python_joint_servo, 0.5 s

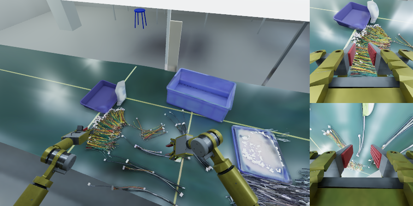R joints -94 111 -126 99 -8 -80 -55, 435 -73 143, 27 42 -87, -96 12 -25, 42. L joints -79 -91 106 -102 20 44 -21, 574 411 150, 76 -1 -65, -1 -100 0, 30. Torso joints 402. Base. Camera 61 -1 928, 69 0 -73, 0 -100 -1
right.servo_j([-1.638, 1.943, -2.197, 1.727, -0.131, -1.405, -0.960])
right.gripper.move(0.042)
left.servo_j([-1.384, -1.581, 1.849, -1.774, 0.347, 0.768, -0.374])
left.gripper.move(0.030)
torso.move(0.402)
base.move(0.000, 0.000, 0.000)

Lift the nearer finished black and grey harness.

right.servo_j([-1.633, 1.925, -2.518, 1.713, -0.092, -1.661, -0.610])
right.gripper.move(0.044)
left.gripper.move(0.032)
base.move(0.000, 0.000, -0.001)
